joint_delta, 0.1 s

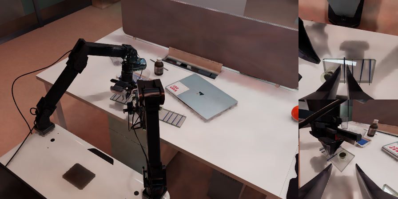R joints 39 118 42 60 -9 -3, 358 29 48, 63 72 -28, 75 -66 0, 58. L joints -24 133 114 -81 7 148, 359 108 38, -24 -4 -97, -13 99 -1, 13. Camera -508 -617 940, 65 43 -63, 56 -83 0

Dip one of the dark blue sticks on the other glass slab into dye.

R500500500500500500501 L491454448565462486501
